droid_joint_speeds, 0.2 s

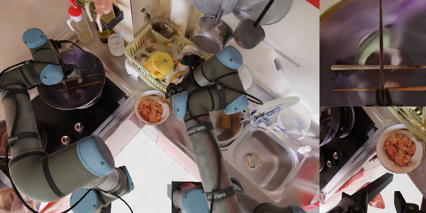R joints -74 -80 -99 -89 121 6, 413 -114 365, -9 49 -87, 15 -85 -50, 40. L joints -61 -100 -95 -76 91 13, 545 384 216, 0 0 -100, 27 -96 0, 6. Camera 103 -34 1216, 30 -4 -95, 2 -100 4

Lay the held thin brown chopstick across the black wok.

[0.00, 0.00, 0.00, 0.00, 0.00, 0.00, 0.54, 0.00, -0.16, -0.31, 0.46, 0.00, 0.00, 1.00]
